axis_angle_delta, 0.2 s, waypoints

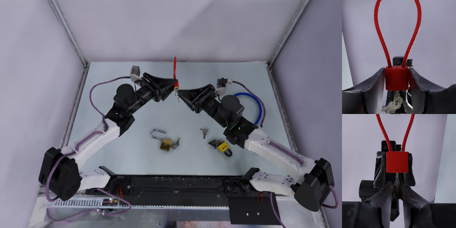R 268 -7 348, 74 67 2, 12 -11 -99, 14. L 310 28 351, 68 -72 9, -13 0 99, 32. Camera -186 26 966, 51 1 -86, 1 -100 0

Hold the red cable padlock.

right position: -0.1 0.2 -0.1; rotation: -0.23 0.94 -0.24 0.5; gripper: 0.0
left position: 0.0 0.0 0.0; rotation: 0.07 -0.05 -1.00 0.1; gripper: 0.0
